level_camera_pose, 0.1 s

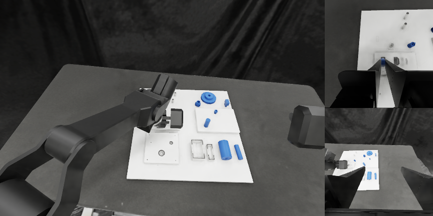R 301 261 187, 5 64 77, 100 0 -7, 86. L -19 503 346, 0 87 50, 100 1 -3, 6. Camera 547, 2 78 62, 100 -2 0
R575565297505564577600500493086 L495626337500587550600501497006

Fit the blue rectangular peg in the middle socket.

L495626337501587550600501497001
